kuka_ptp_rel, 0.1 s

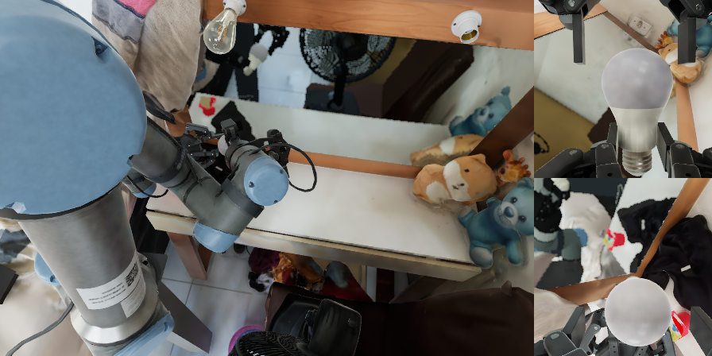R joints -130 -104 -148 10 140 33, 347 -421 309, 73 38 -57, -48 -30 -82, 87. L joints -123 -155 -105 82 50 53, 387 -389 273, 29 -95 3, -53 -19 -82, 35. Camera -163 -570 913, 57 6 -82, 10 -99 -1

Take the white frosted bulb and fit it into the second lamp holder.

R: PTP_REL {A1 0.16, A2 -0.15, A3 0.02, A4 0.28, A5 -0.09, A6 0.20}
R: GRIP(87.4)
L: GRIP(0.0)
